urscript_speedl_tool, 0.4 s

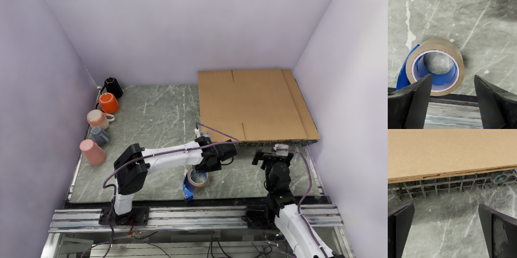R 329 843 432, 16 14 98, 99 -5 -16, 92. L 49 858 366, -4 91 42, 99 -2 15, 62. Camera 956, 0 83 55, 100 0 0

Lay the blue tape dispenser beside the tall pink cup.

speedl(in_tool([0.000, 0.000, 0.000, 0.00, 0.00, 0.00]), a=5) # right
rq_move(0) # right
speedl(in_tool([-0.010, 0.023, 0.000, 0.00, 0.00, 0.01]), a=5) # left
rq_move(84) # left
